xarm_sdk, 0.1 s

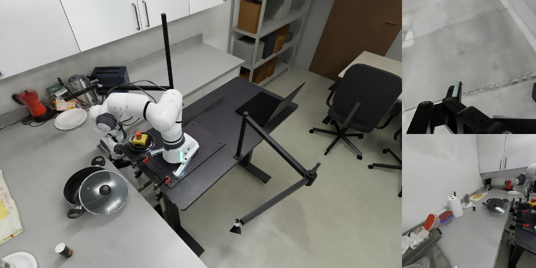R 185 -525 -215, 0 -56 -83, 94 -28 19, 84. Camera 498 707 1187, -50 -48 -72, -70 72 0
arm.set_servo_cartesian([185.1, -525.3, -214.6, 167.3, 32.1, 66.9])
arm.set_gripper_position(850)

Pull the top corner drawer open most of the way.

arm.set_servo_cartesian([196.1, -531.3, -214.7, 165.5, 35.3, 68.5])
